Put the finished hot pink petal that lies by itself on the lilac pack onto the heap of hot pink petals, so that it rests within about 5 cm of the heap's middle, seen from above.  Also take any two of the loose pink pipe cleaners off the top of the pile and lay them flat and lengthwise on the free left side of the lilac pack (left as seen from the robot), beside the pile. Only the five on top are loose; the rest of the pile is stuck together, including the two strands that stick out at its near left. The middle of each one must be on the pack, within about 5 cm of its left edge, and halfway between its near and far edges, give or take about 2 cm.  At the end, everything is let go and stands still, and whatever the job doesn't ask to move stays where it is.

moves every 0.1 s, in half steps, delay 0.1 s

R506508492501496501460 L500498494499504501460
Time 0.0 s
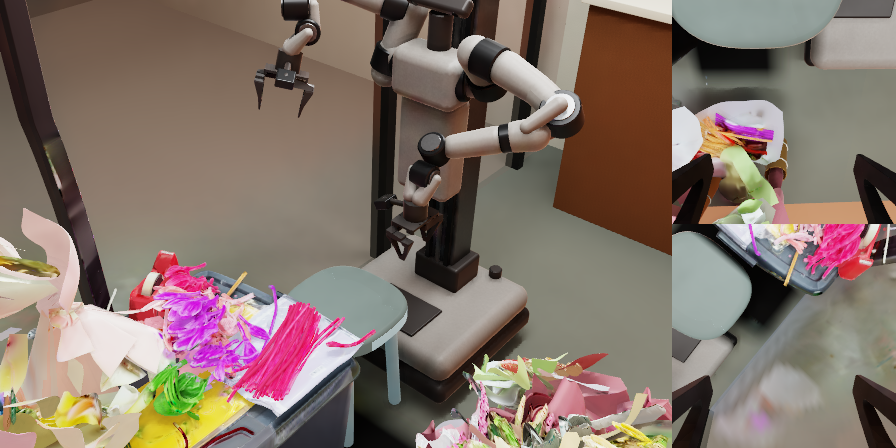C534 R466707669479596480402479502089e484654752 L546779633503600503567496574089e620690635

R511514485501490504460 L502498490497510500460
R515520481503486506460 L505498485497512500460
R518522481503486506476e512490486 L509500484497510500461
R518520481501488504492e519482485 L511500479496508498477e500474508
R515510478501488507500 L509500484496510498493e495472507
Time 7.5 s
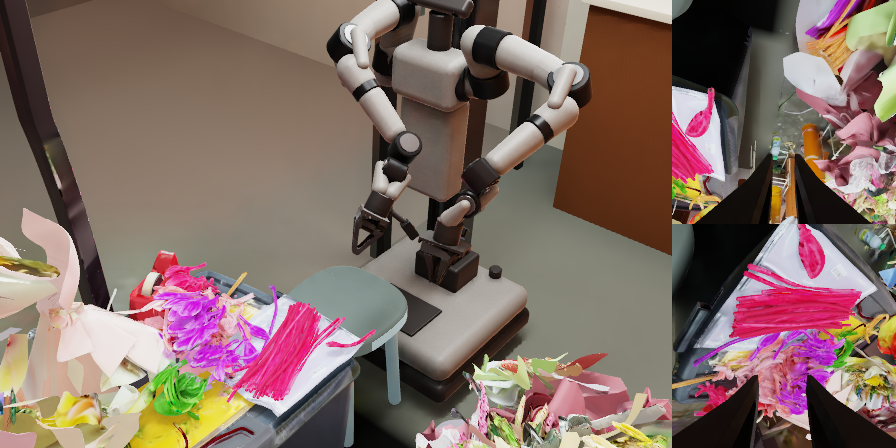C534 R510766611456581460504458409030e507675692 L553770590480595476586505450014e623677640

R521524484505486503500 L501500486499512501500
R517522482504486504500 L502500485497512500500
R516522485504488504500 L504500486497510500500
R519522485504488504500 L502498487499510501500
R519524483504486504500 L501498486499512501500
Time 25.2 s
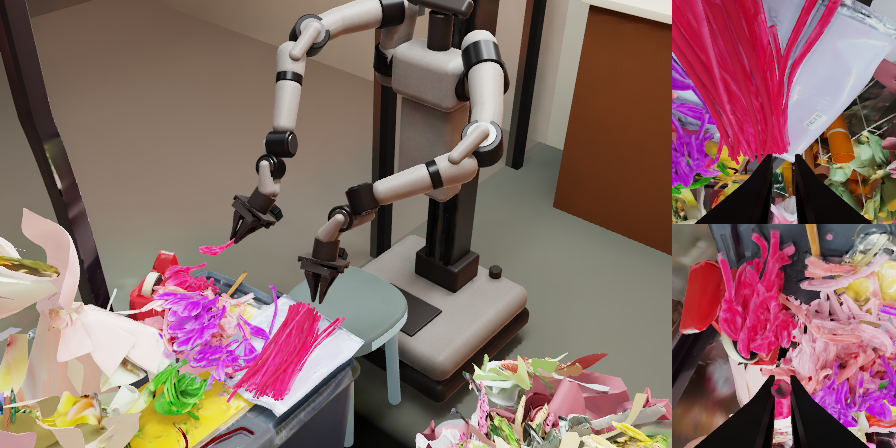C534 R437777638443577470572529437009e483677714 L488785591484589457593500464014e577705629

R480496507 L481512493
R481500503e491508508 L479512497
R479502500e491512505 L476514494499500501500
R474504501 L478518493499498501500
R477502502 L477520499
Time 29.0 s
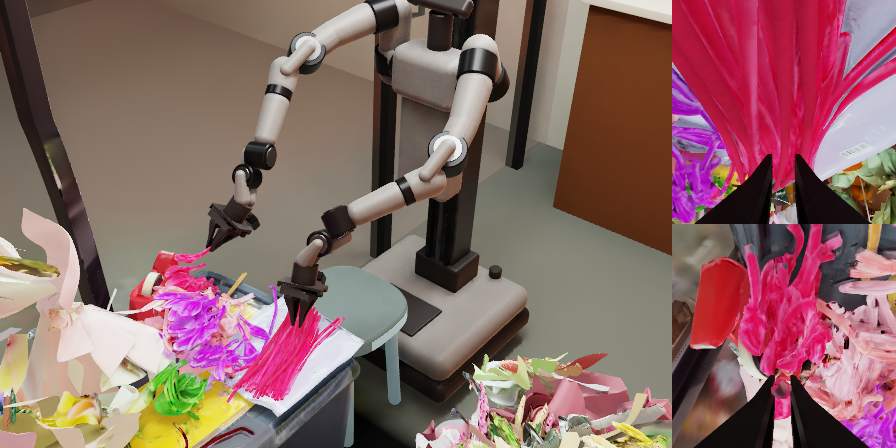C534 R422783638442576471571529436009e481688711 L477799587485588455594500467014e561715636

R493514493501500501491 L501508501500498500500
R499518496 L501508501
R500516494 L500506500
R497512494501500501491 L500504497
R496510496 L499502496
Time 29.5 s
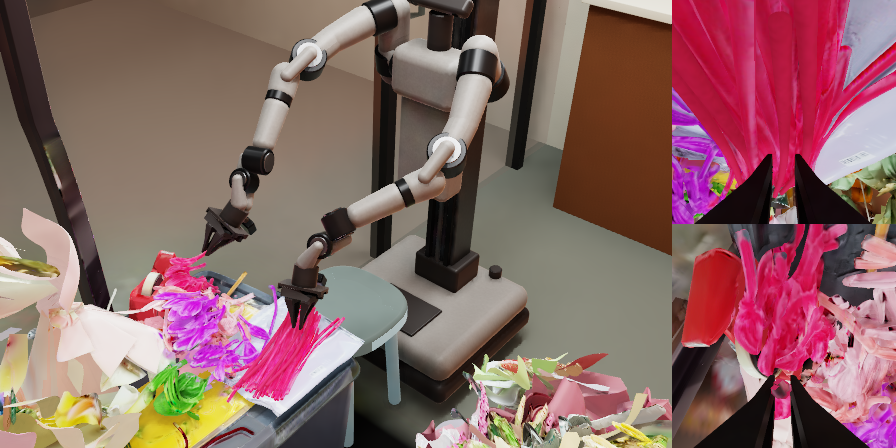C534 R420785636441575471570530435009e482691709 L477801588485588455595499467014e560716636

R497512497 L500504497
R500510500 L499502499
R503512500 L499502499
R500512500 L499502499
R499514499 L500504497
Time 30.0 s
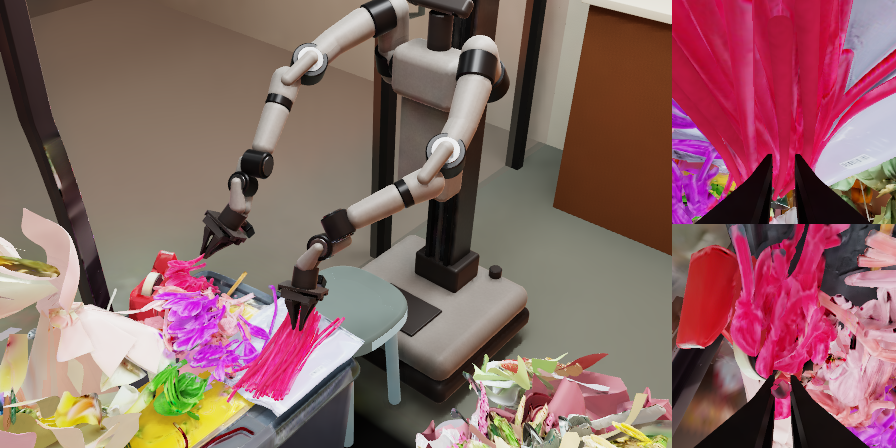C534 R419786634440575471570531435009e483693707 L477802588485588455595500467014e560717636

R499514499 L500506497
R501514499 L500506497
R501514499 L499506499
R501514499 L499506499
R500514500 L499506499
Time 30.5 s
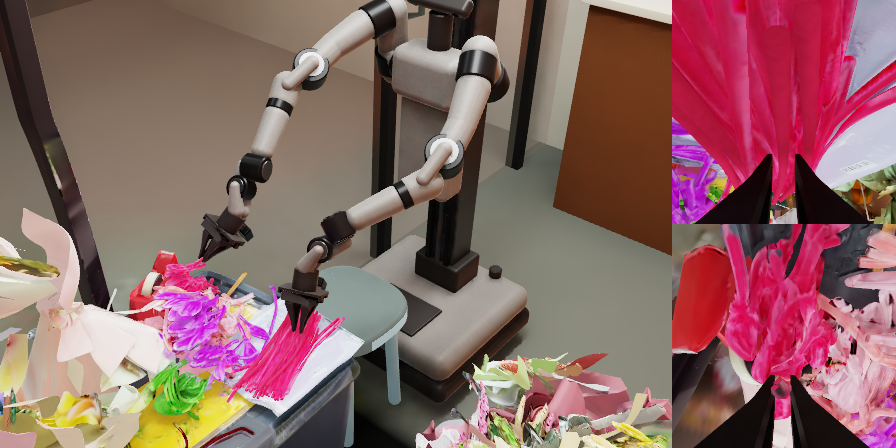C534 R418788633440574471570531435009e483696706 L477804588485588455595500468014e559718637

R503512500
R501508501
R503506503
R503504503
R503504503
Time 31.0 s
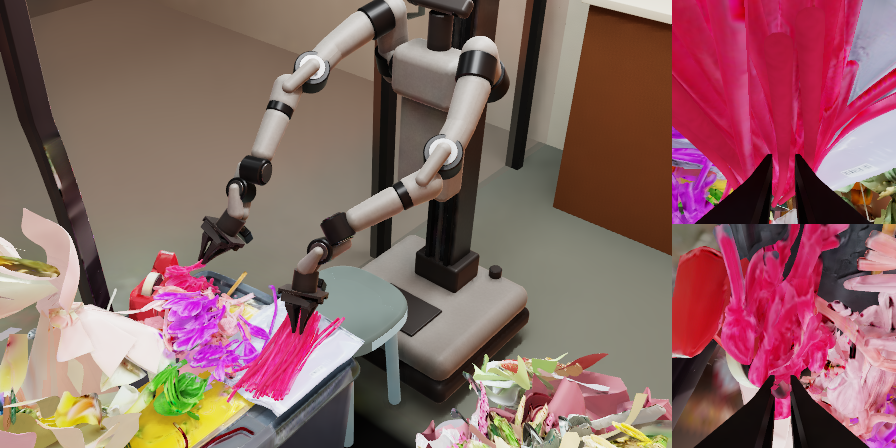C534 R418789633440575471570531435009e484697705 L477804588485588455595500468014e559718637

R500504503
R500504503
R501504501
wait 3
R500500500501502501517 L500500500500500500486
R500500500501502501517 L500498500500500500486
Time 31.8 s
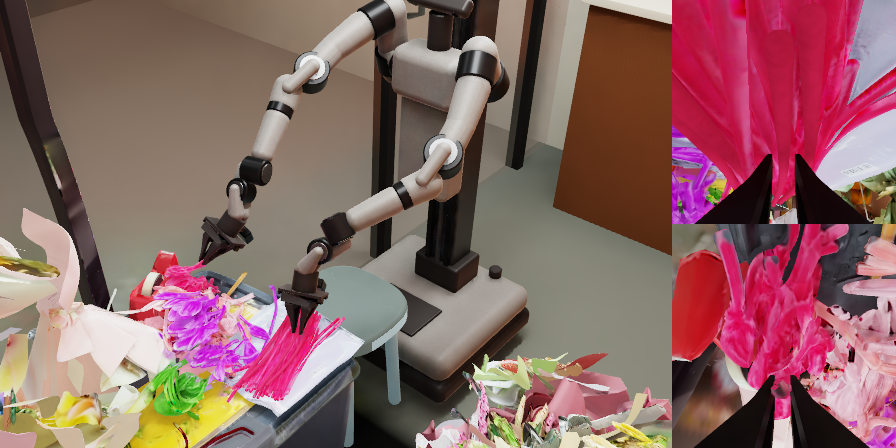C534 R418790633440575471570531436010e484697705 L477804587485588455595500468009e559718637

R500500500500500500514 L500498500500500500496
L500500500500500500495
L500500500500498500495
hold
hold
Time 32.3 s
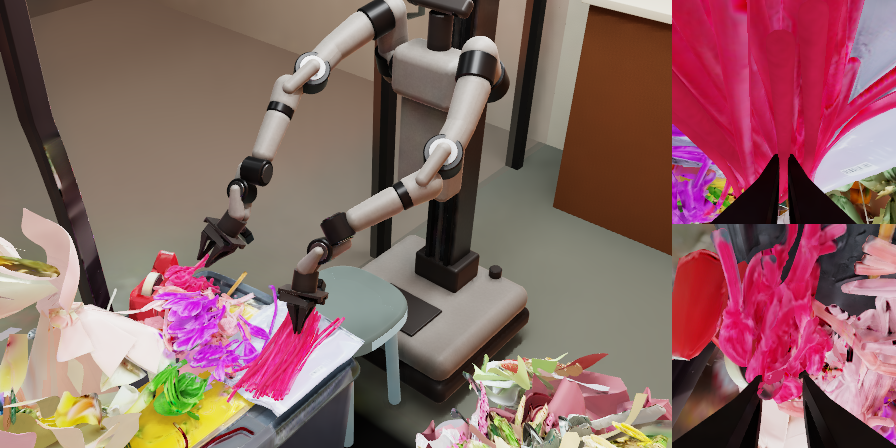C534 R419790633440575471570531436025e484697705 L477804587485588455595500468005e559718637

R504490504 L504490499
R510480508 L506478497
R512470508 L507474496
R504464507 L506470492
R504462507 L507472493
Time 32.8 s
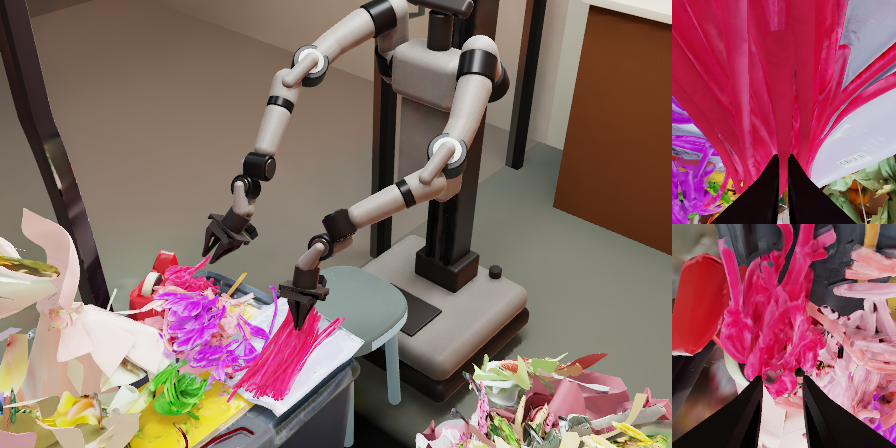C534 R422787634441576472571531437025e483693707 L478801587485588455595500469005e561716636

R504468507 L507476496
R502472511500498500500 L506488497
R499476520501496499500 L503496500
R497476527501494499500 L503502503
R500480527503494497500 L503502503
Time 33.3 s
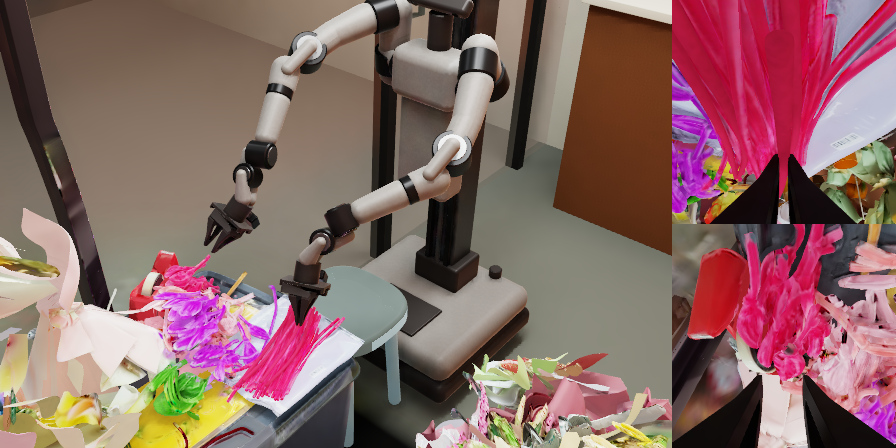C534 R423781638442576471572532438025e481686711 L479797586485588455595500469005e563714634

R500480521503494497500 L503502503
R502482517503494497500 L503502503
R503484516503494497500
R502486517503494497500
R501488516
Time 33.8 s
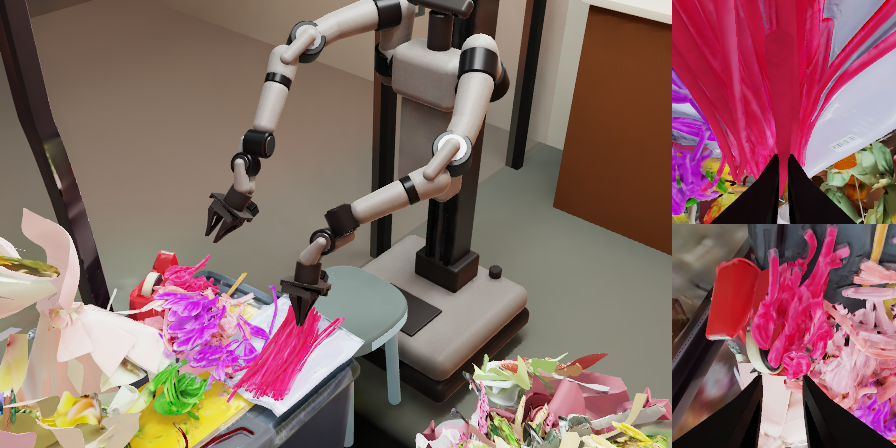C534 R423778643445578471576531442025e481681715 L479797586485588455595500469005e563714634

R501488516503496500500
R501490513
R499490511501496499500
R499490511501494499500
R501492513
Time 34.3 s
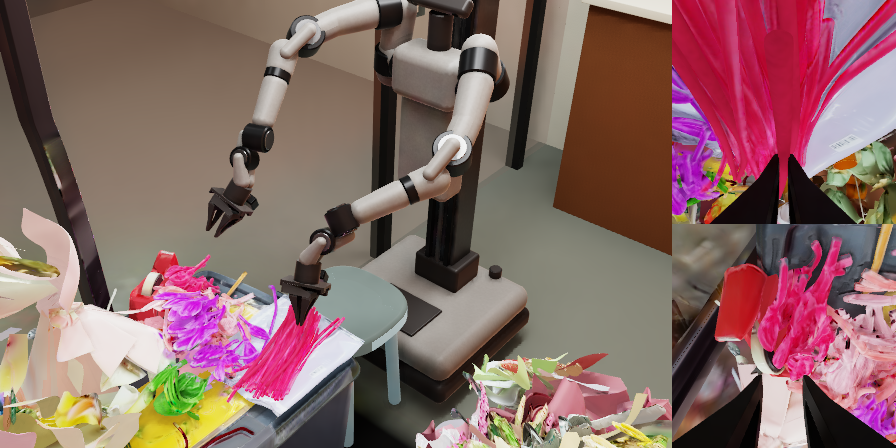C534 R423777646447580471577531445025e480679717 L479797586485588455595500469005e563714634

R502492509501496499500
R504492507
R501490510503496500500
R499492511
R500492508501496499500e493496517
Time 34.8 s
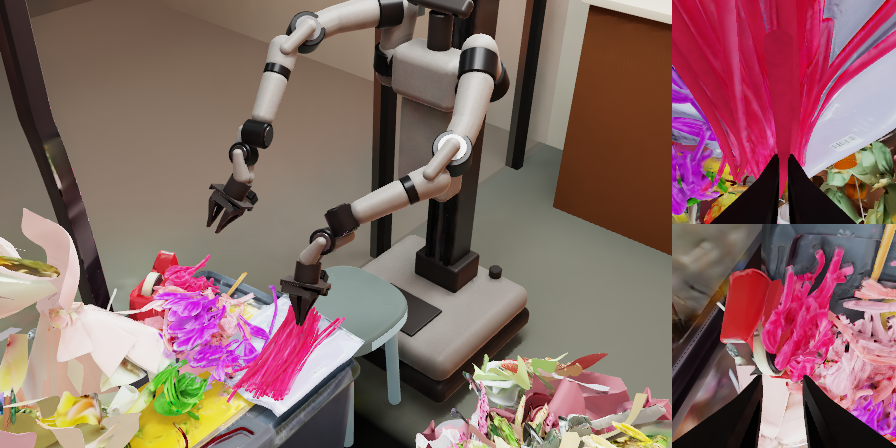C534 R424776649448580471579531447025e480677719 L479797586485588455595500469005e563714634

R502492509e492496518
R501494510
R502498511503498497500
R501494510
R500492506
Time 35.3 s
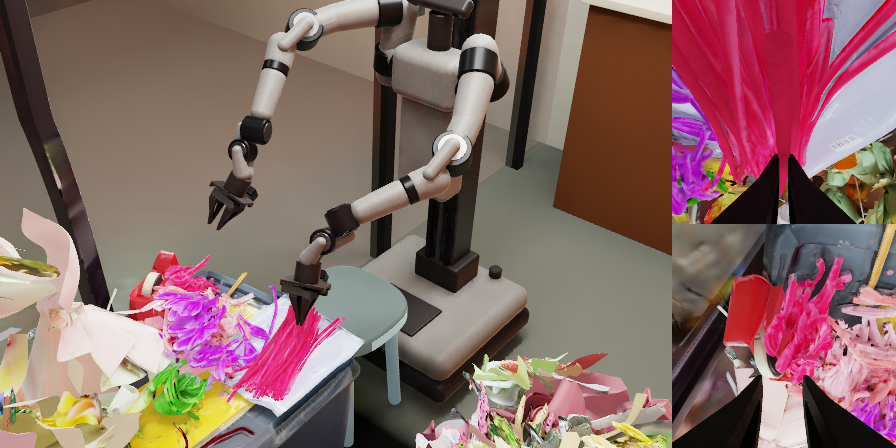C534 R424775651450582471580531449025e479676722 L479797586485588455595500469005e563714634

R497492503
hold
hold
R501496499
hold
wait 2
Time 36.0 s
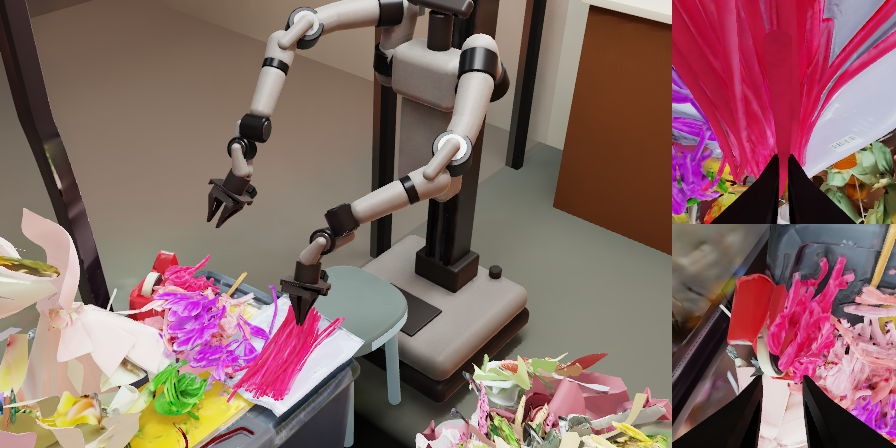C534 R424774651450582471581531449025e479676722 L479797586485588455595500469005e563714634

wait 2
L509502495497504497495
L519506488496506496495
L525508480493506495495
L525506477493508495495
L522504483493508495495
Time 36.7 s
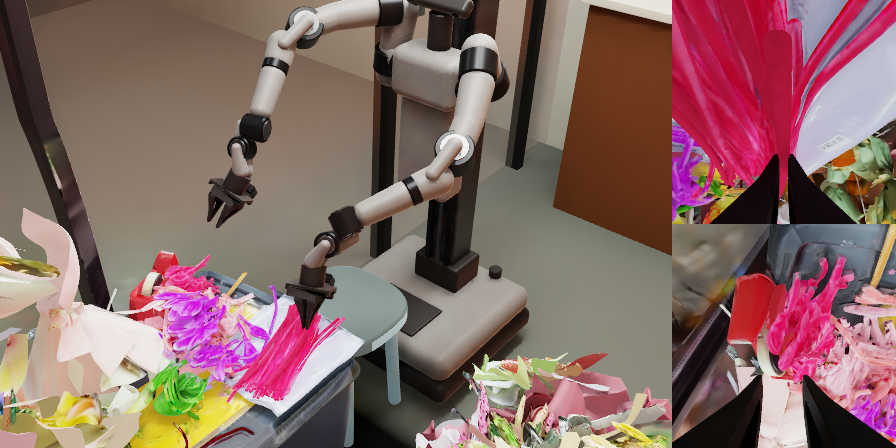C534 R424774652450582471581531450025e479675722 L483799584487588453594496466005e565714634

L521502481493508495495
L522504480493508495495
L517504482495506497495
L516506485496504498495
L516508485495506497495
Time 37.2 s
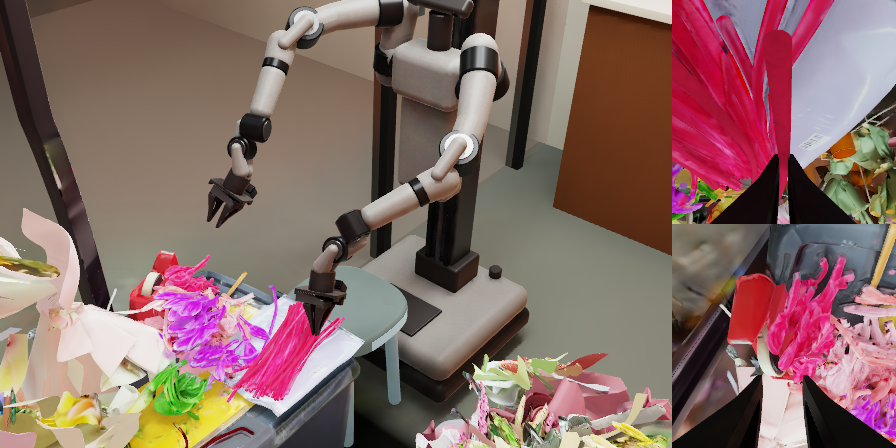C534 R424774652450582471581531450025e479675722 L488800581488586451592491461005e567713633

L519512483495506497495
L516510485495506497495
L518510487495504497495
L519512485496504496495
L515508487
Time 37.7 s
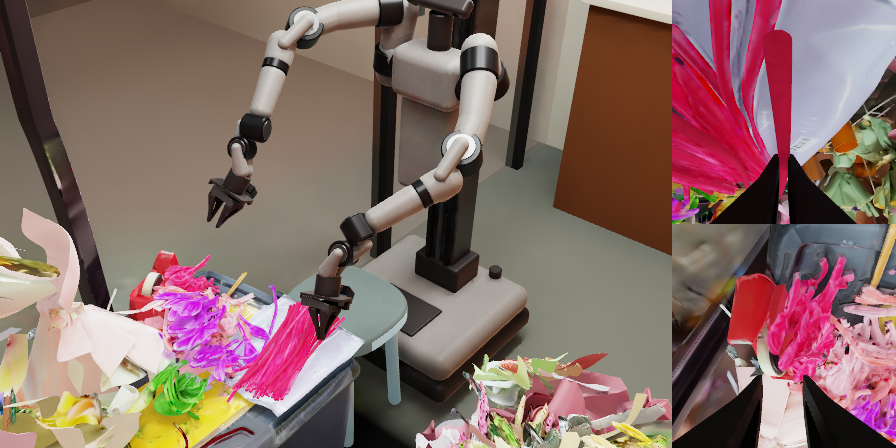C534 R424774652450582471581531450025e479675722 L491801578487584448589487457005e568713632

L513508488497502497495
L512508489
L510512491
L507514493
L507516496
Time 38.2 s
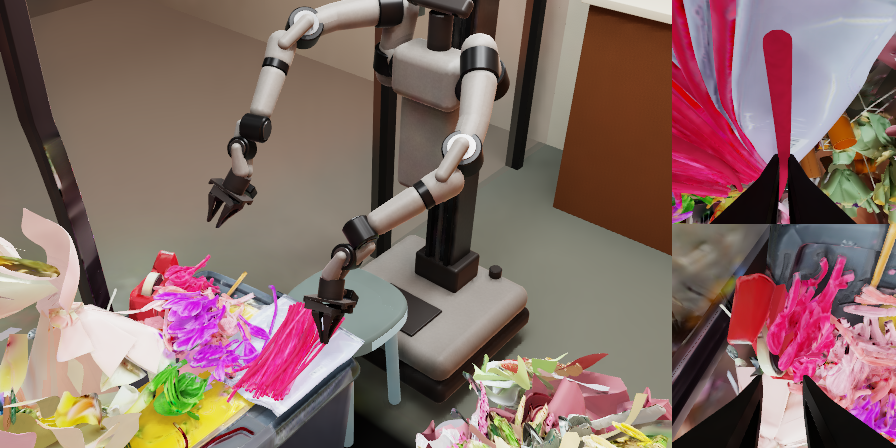C534 R424774652450582471581531450025e479675722 L493802576488584446589485456005e569713632

L501514499
L499512499
L503514497
L503512495
L503512495
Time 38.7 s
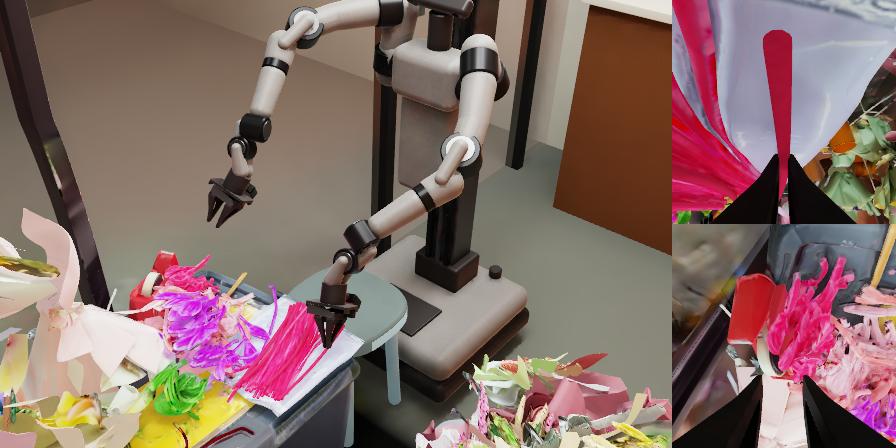C534 R424774652450582471581531450025e479675722 L495805576488584447588484456005e568715633

L499510496
L499512496
L499512496
L502508496
L500504497
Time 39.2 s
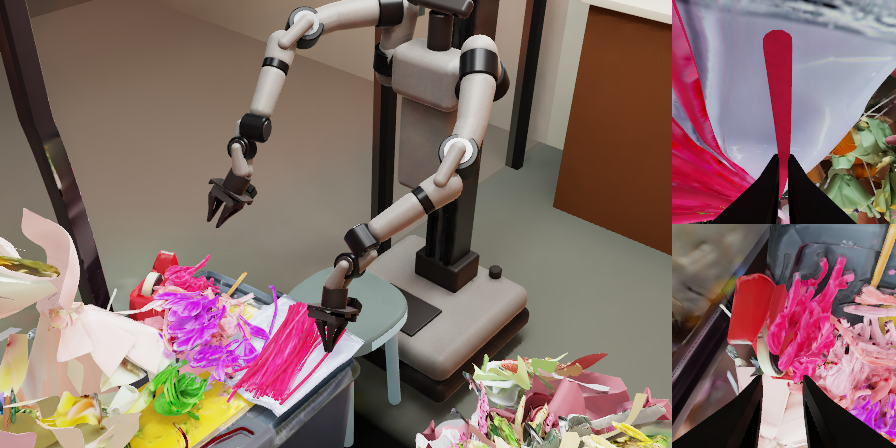C534 R424774652450582471581531450025e479675722 L495808576489584447588484456005e567716633

L499502496
L499502496
L499502496
hold
hold
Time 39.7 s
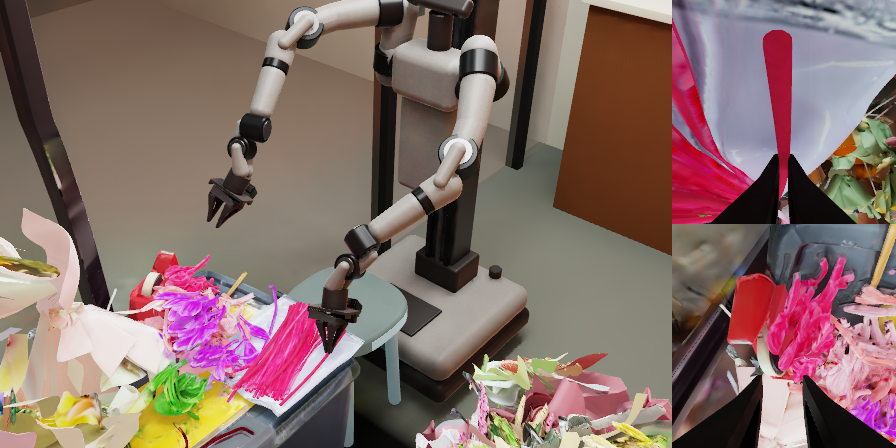C534 R424774652450582471581531450025e479675722 L495808575488584447588484456005e567716633

hold
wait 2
L500500500500502500516
L500500500500502500516
L501500501500500500513
hold
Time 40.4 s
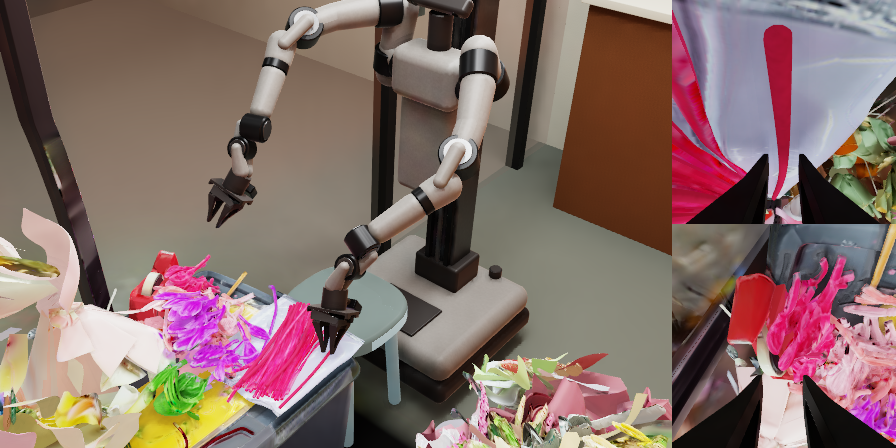C534 R424774652450582471581531450025e479675722 L495808575488584447588485456019e567716634

hold
hold
hold
L500488500
L500476500
L500470503
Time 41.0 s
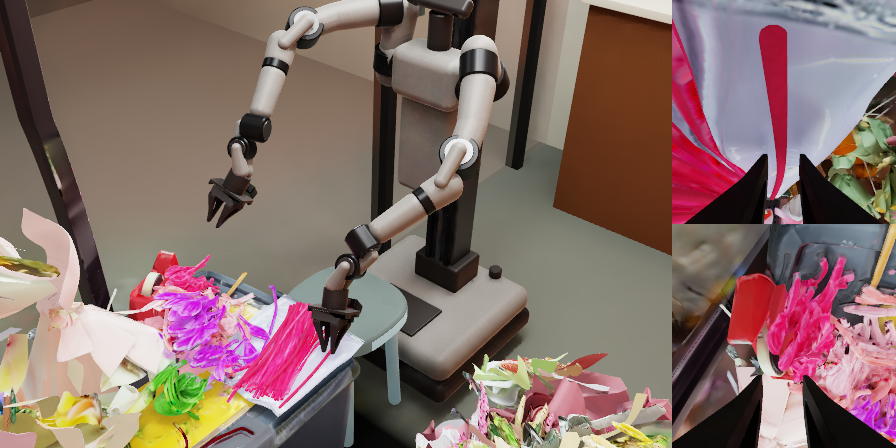C534 R424774652450582471581531450025e479675722 L495807575488584447589485456019e568716633

L499464499
L499472499
L495480507501498501500
L491482516504496504500
L483480518505494506500
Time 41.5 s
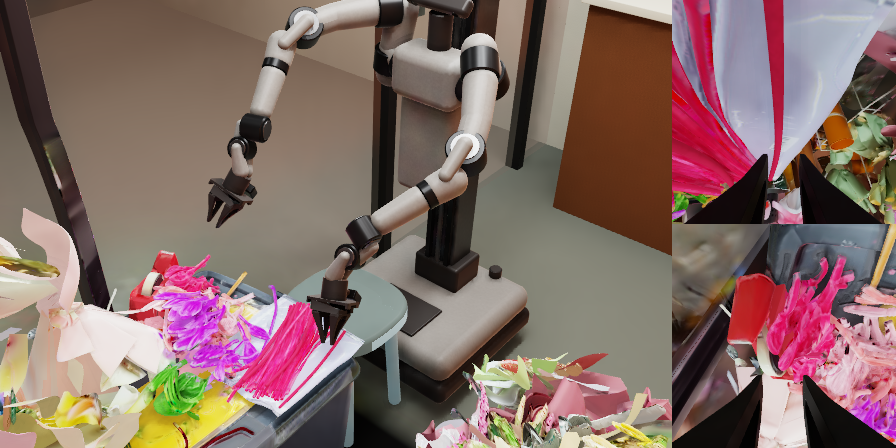C534 R424774652450582471581531450025e479675722 L494801576487584447589487457020e571712632

L485478513505492506500
L484484515505490509500
L478486517507490510500
L476490519507490510500
L476492521507490510500
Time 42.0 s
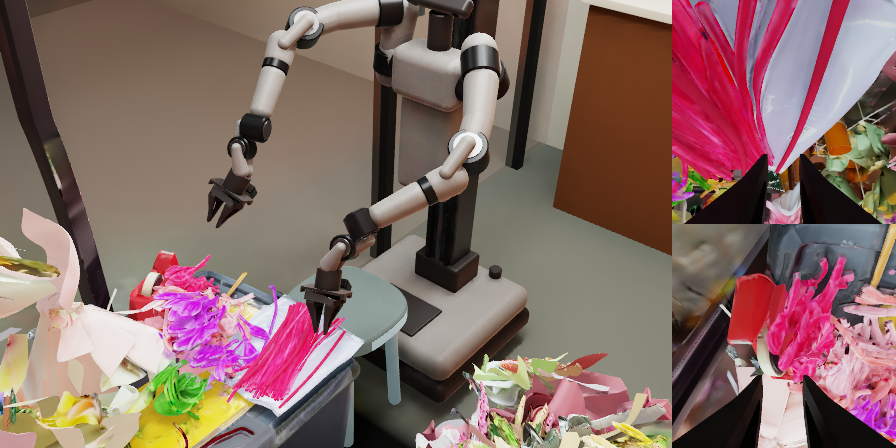C534 R424774652450582471581531450025e479675722 L490797580485585450593494464020e572712631

L479496522508492509500
L482498519508492509500
L482498516505490509500
L482498519507492507500
L485500519507494507500
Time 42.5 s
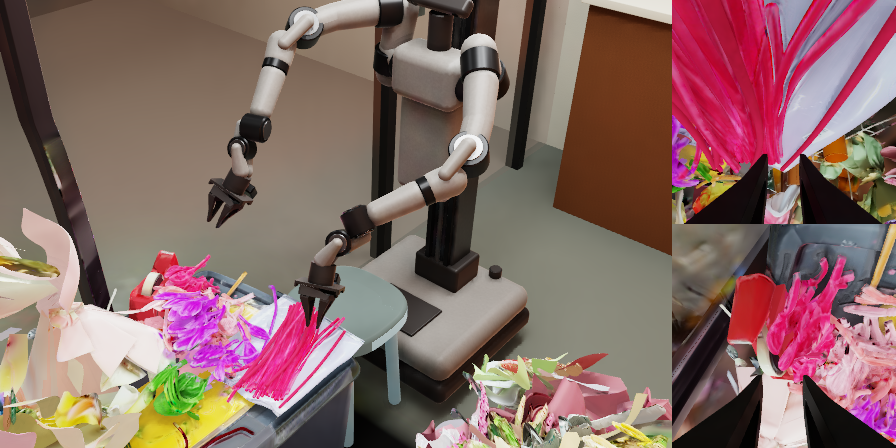C534 R424774652450582471581531450025e479675722 L486796583483586452596503471020e572713631

L483498518507494507500
L485498516505494506500
L488498511504494504500
L488504514504498504500
L491508511
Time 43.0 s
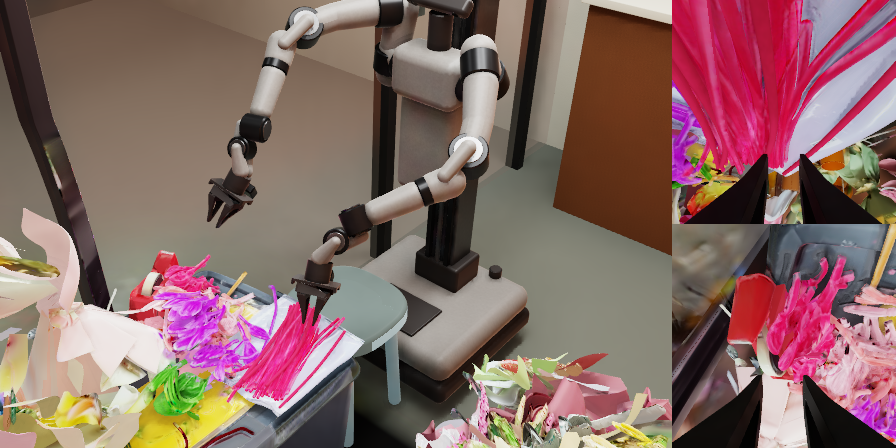C534 R424774652450582471581531450025e479675722 L484796585481587454597508476020e572714631

L494510508
L491508505
L491506502
L494508500
L497510500
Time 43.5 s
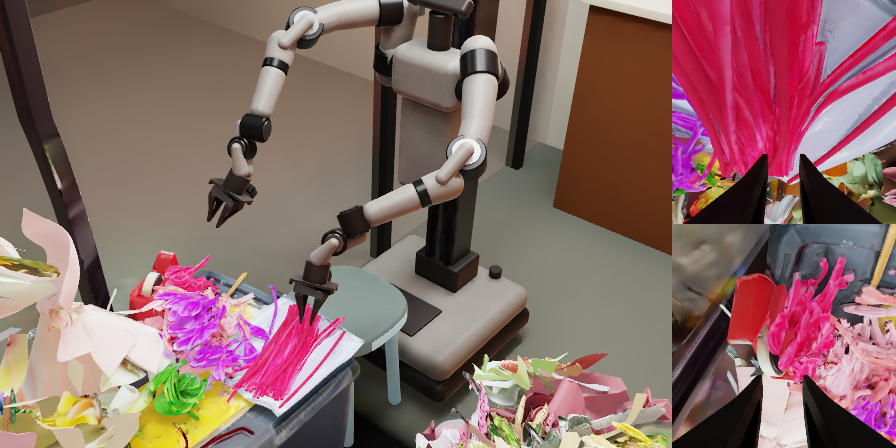C534 R424774652450582471581531450025e479675722 L482798587480588456597510476020e571716632

L496510501
L496510501
L496508498
L494508500
L496506498
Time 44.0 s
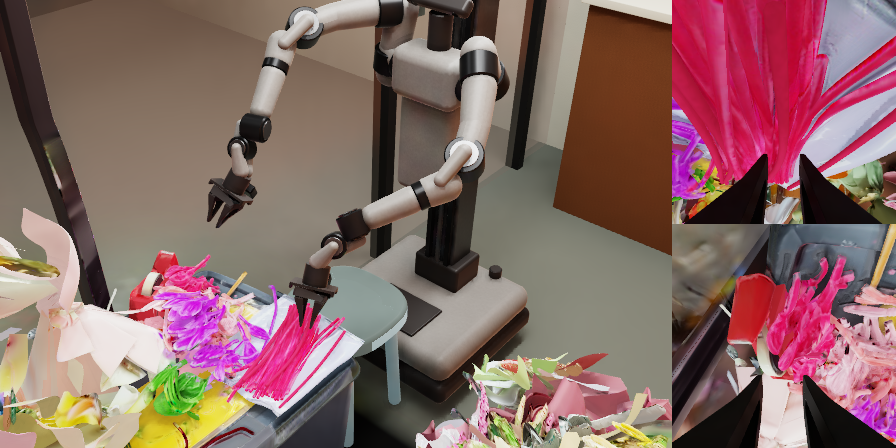C534 R424774652450582471581531450025e479675722 L482800588480588456597510476020e570717632

L497502500
hold
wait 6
L499504499500498500495
L500508500500498500495
L500512503
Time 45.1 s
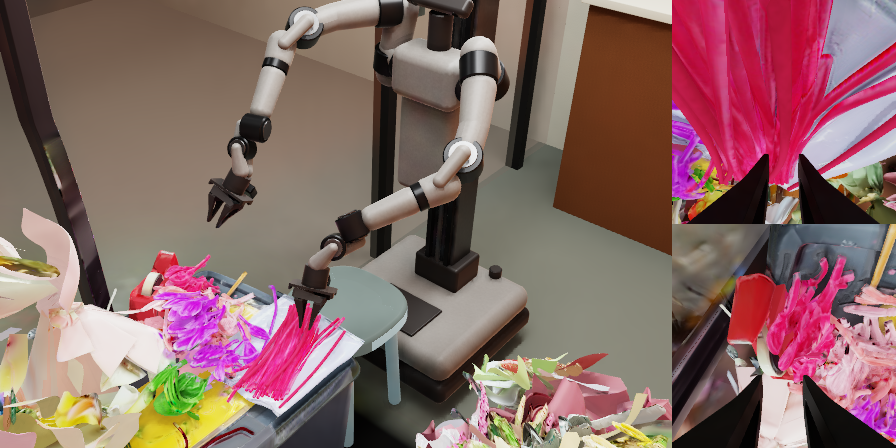C534 R424774652450582471581531450025e479675722 L482801587480587456597510477016e569718633

L498512504
L499512501
L499510501
L500512503
L498512504
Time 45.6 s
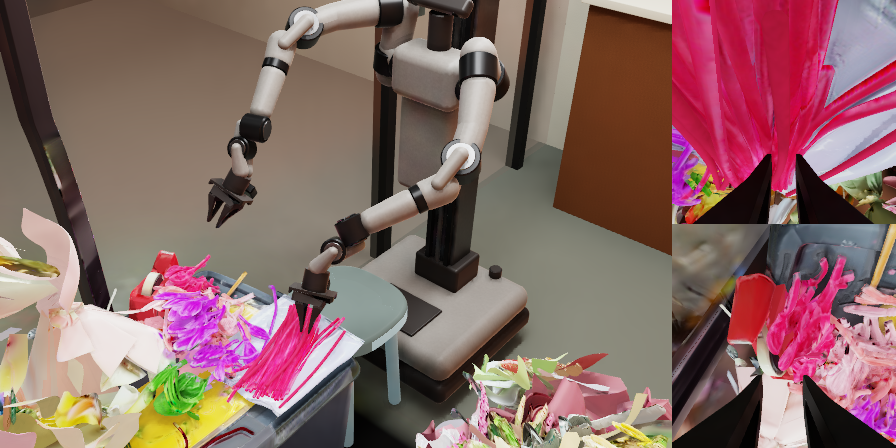C534 R424774652450582471581531450025e479675722 L482803587480587455597510477015e568719633

L498510504
L498506504
L498504504
hold
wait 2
L500502503500500500485
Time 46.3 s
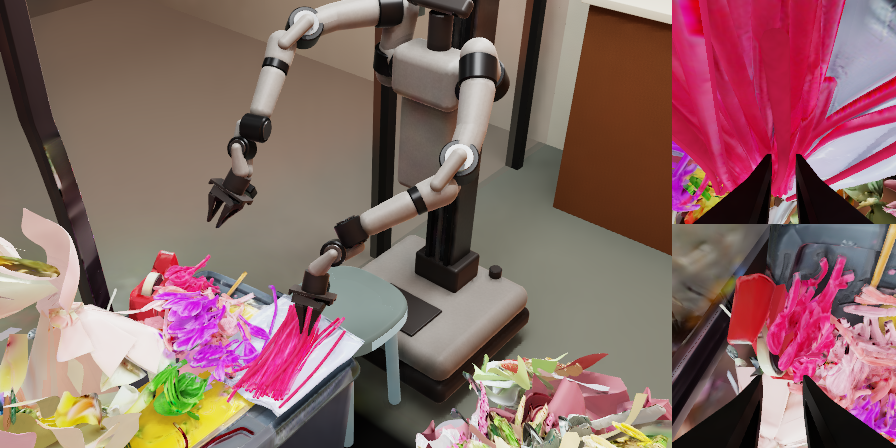C534 R424774652450582471581531450025e479675722 L482805587480587455597510477015e568720634

L501500501500500500485
L501500501500500500495
L501500501500500500495
L500500500500500500495
L501488499
L503476497
L506470495
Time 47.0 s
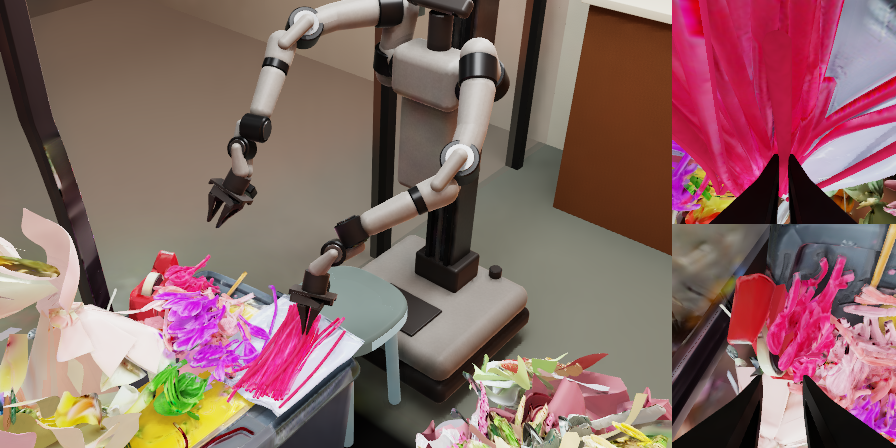C534 R424774652450582471581531450025e479675722 L482804587480587456597511477006e568719634

L507468493
L509468495
L507478496
L504488496
L503498503
